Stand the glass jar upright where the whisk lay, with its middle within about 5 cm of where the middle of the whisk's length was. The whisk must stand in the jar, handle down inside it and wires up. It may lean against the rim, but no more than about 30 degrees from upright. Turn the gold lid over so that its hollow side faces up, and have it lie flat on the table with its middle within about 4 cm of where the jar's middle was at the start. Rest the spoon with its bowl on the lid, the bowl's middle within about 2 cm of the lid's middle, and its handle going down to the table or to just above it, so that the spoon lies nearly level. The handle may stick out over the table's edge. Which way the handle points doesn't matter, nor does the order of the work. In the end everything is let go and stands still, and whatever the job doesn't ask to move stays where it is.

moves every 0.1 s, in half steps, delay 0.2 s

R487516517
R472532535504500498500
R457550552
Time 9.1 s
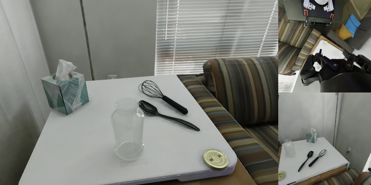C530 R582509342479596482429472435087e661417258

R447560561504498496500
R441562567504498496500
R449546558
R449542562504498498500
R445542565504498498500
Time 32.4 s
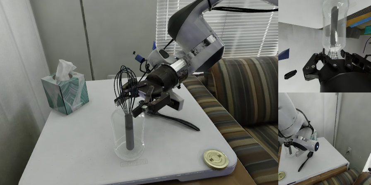C530 R488567347430518431570499429063e614477348

R500502502500500502460
R500502502500500502460
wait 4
R500492502
R500484502
R500460502
R500436502
R500418502
R500402498
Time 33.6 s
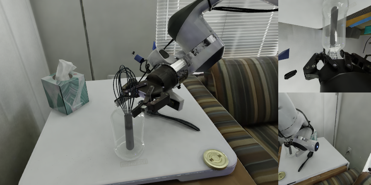C530 R488566348430518431570500429061e614477348

R500412494
R502430492494502500490
R502448490492502502490
R500458490492502502490
R498460492490502502490
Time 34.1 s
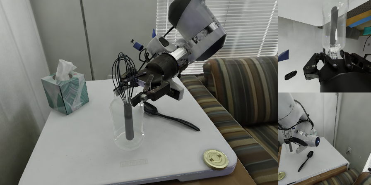C530 R488559349431521431571502430061e615471347

R496460494492504504490
R498462496494502504490
R500470498
R502482498
R502492498
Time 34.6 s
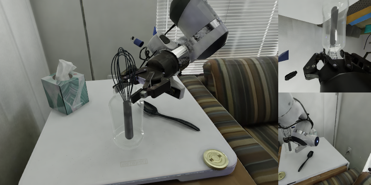C530 R488556348430518431570500429061e616470347

hold
hold
hold
hold
R498502504
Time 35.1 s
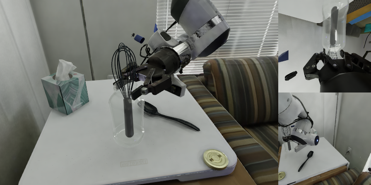C530 R488554347430517431570500429061e617468347

R498502504
R498502504
R498502504
R498502504
R498502504
R505502522500506500490
R514502543500510500490
R525502567500516500490
R534502586500520500490
R528502573500518500490
R528502575502518500490
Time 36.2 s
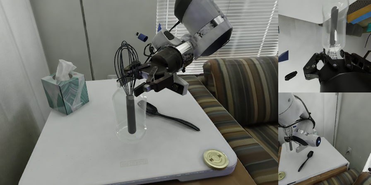C530 R491554353427517434567499426061e619469347

R526502575502518500490
R528502581504520500490
R521504561504516500490
R523504565506518500490
R525506571506518498490
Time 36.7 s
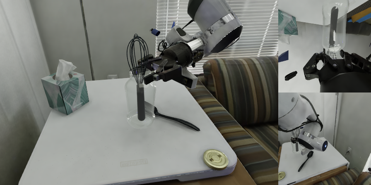C530 R497553368419516443557498418061e625469349

R528506581506522498490
R523506569506518498490
R525506571506518498490
R526508575506520498490
R528508585508522498490
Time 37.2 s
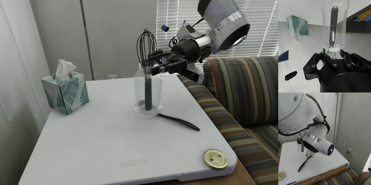C530 R503553381413515452548497412061e629469350

R523508569508518498490
R524508573506518498490
R524510577506520498490
R526512587506524498490
R520512573506520498490
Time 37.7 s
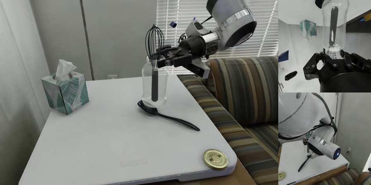C530 R509552395409515462538497407061e633469350

R522518575506520498490
R524524579504520498490
R524528583504520498490
R517544567504516498490
R508554546504512500490
